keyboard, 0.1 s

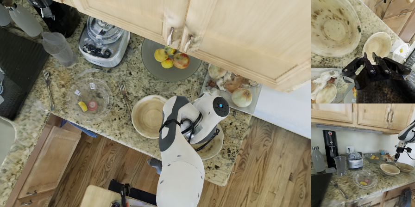R 104 1191 174, -33 94 3, -94 -33 -4, 28. Camera 1317, 1 98 20, 100 -1 0

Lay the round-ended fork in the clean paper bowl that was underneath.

> a14 f1 w6 q1 l1 x1
